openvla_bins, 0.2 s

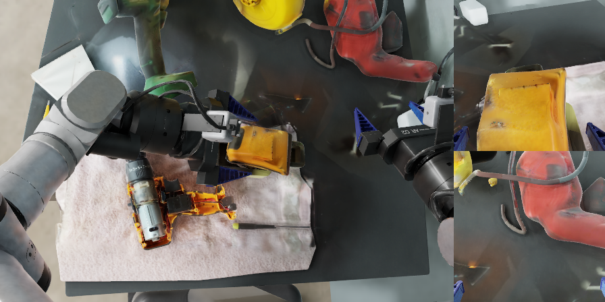R 271 -72 824, -26 -69 67, 96 -13 24, 103. L 40 -8 834, 85 17 49, -13 98 -12, 92. Camera 874, 18 -17 -97

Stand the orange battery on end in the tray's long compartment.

128 128 128 128 128 128 255 130 129 130 128 128 128 226
